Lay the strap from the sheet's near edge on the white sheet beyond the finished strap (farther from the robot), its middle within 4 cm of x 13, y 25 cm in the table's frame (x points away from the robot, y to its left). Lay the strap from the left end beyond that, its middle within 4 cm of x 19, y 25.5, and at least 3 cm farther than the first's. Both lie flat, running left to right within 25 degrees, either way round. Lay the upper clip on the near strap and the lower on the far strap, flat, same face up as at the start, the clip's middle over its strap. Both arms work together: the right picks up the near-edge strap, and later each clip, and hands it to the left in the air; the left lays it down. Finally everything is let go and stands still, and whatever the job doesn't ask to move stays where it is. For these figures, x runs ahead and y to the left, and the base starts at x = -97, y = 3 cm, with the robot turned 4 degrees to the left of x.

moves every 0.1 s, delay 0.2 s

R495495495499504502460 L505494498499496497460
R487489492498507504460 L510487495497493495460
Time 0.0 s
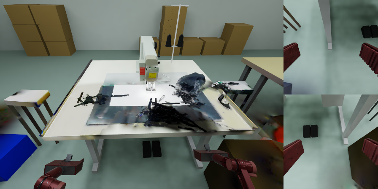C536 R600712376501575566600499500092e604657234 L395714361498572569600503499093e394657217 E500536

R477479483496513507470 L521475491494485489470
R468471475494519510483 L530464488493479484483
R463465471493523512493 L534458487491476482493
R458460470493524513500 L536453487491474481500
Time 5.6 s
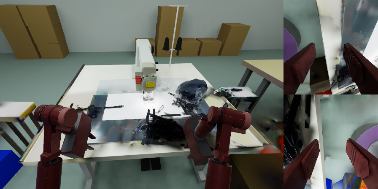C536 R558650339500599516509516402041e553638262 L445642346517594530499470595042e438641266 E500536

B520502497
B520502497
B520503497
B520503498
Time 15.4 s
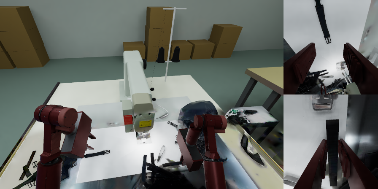C536 R555672337501600500514500401015e566644261 L444643343517594530498470595041e438641263 E500536

hold
hold
R499495500501500502490 L502500499
R498490500502500504490 L504499498500500499500
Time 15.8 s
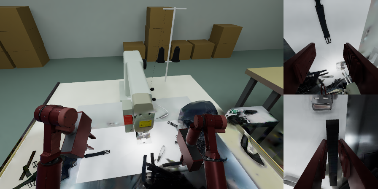C536 R555672337500600500514500401015e567644261 L444643343517594530498470595041e437641263 E500536

R496479500504501507490 L509498496500500497500e488504501
R495470500506501509490 L512497494500501495500e484505501
R489461501509501513490e501499502 L516496492499502494500
R484453501511501517490e499499501 L519495490499501494500
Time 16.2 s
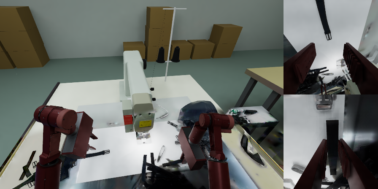C536 R554666337493600504513505401015e566644261 L447642342520593530498469595041e436642263 E500536

R473462499508500514490 L524493488499501492500e499502495
R462473498505500509490 L527493486499501490500e495504495
R451486497503500506490 L527493486499502491500
R444494496502500505490e488499492 L527493486499502491500
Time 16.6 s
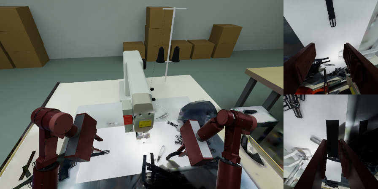C536 R545650337473595516509519402015e563643261 L456639337531591529495471596041e436643261 E500536

R442497496501499505490e494501493 L527497489499502490500e498505490
R443497496501499505504 L525502491499502490500e490508490
R441497495501499505500 L522508495499502494500
R440497495501499505490e490497495 L519512498
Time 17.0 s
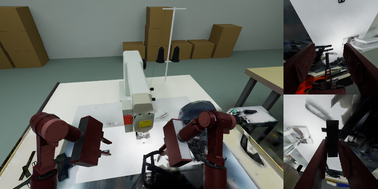C536 R521644335466592520506523403015e555639258 L467635334545585526495473596041e436642258 E500536

R446497496501500505490e497499500 L516515501e482507493
R451498496502499504490 L513517503e474509497
R466499497 L509516504
R478498498500499502490e507501509 L507513503
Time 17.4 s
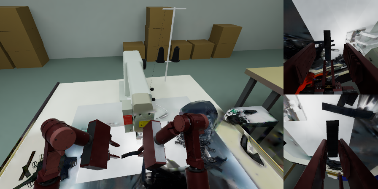C536 R497643334459589521504525403015e549638255 L476639333549583526495473596041e432644254 E500536

R490499499e517505515 L504509502e478504502
L503506501e471504506
L501503500
Re506502504
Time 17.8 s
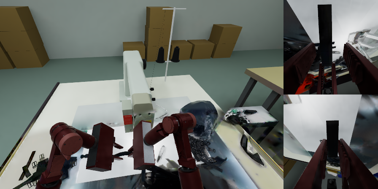C536 R489643333457588521504525403015e550638257 L478645334549584525495474596041e426646254 E500536

Re506502504
hold
hold
hold
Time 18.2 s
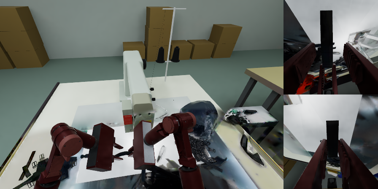C536 R489643333457588521504525403015e552638258 L478645334549584525495474596041e422647255 E500536

hold
hold
hold
hold
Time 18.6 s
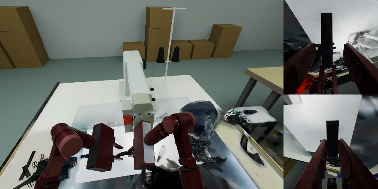C536 R489643333457588521504525403015e552638258 L478645334549584525495474596041e422647255 E500536

hold
hold
hold
L501502500
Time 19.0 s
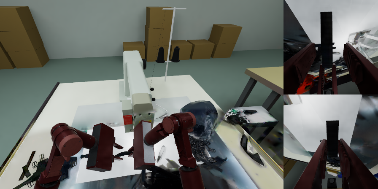C536 R489643333457588521504525403015e552638258 L478645334549584525495474596041e422647255 E500536

L502504500
L502505499e479502503
L502505498e474502505
L500504499500500500468
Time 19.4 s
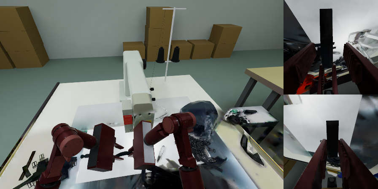C536 R489643333457588521504525403015e552638258 L479646334549583525495474596041e421647254 E500536

L499501501500499500468
L500500500500500500489e490499504
L500500500500500500494e490500504
L500500500500501500494
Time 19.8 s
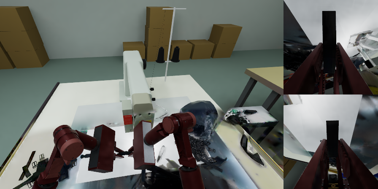C536 R489643333457588521504525403015e552638258 L479647334548584525494474596016e415647256 E500536

L500500500500500500494
hold
hold
hold
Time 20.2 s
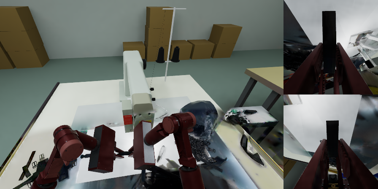C536 R489643333457588521504525403015e552638258 L479647334548584525495474596016e414647256 E500536

R500500500500500500516
R500500499500500500516
R500501499500500500506e516503512
Re522504517 Le486499505
R509500501500499498500 L492500505499499503490e484495515
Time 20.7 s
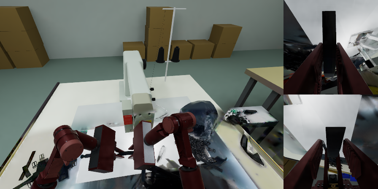C536 R489643333457588521504525403030e553638259 L479647334549584525494474596016e413647257 E500536

R517502500500500497500 L484500511497499505490
R534503501500499494500e534504520 L472498521494497510490
R550505502499498491500e543504525 L459498530491495514490
R559506503500497490500 L453496536490495516490
